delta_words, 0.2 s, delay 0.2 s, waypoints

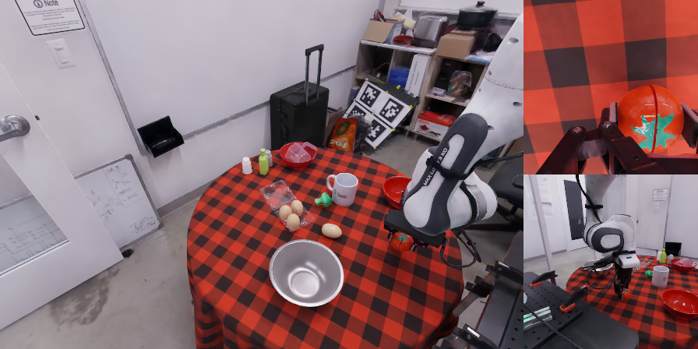R 392 702 511, -1 100 2, -78 -2 63, 57. Camera 741, -3 63 78, 100 5 0

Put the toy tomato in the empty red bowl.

R right 22 up 72 away 30 tipnear 1 close 39
